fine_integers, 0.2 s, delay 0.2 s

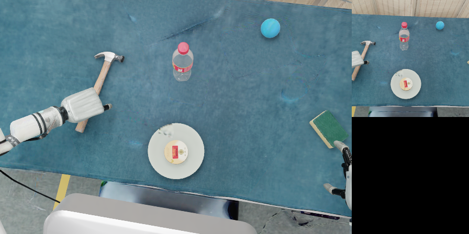R 316 -418 241, 37 58 -72, 86 7 50, 105, tips -42 64 139, -52 162 136, -39 79 76, -54 83 61, -64 75 55. L 401 262 75, 2 1 -100, 50 -86 0, 84, tips -2 68 146, 12 143 150, 18 84 88, 28 75 78, 50 74 68. Camera 225 -26 1107, 18 2 -98, 13 -99 0
31553,-41829,24131,-17565,-22492,-11403,10499,-4208,6414,13884,-5236,16183,13637,-3898,7938,7578,-5371,8304,6118,-6437,7478,5504,40084,26162,7497,-30271,-8152,-340,8413,-169,6836,14573,1195,14283,15009,1785,8399,8825,2845,7546,7768,5009,7422,6754

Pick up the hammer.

31553,-41829,24131,-17565,-22492,-11403,10500,-4208,6411,13884,-5236,16182,13637,-3896,7940,7574,-5373,8303,6121,-6437,7478,5504,41001,29227,5555,-30234,-8280,-508,9006,-173,6921,14530,1201,14223,15011,1785,8399,8824,2844,7546,7767,5009,7422,6754
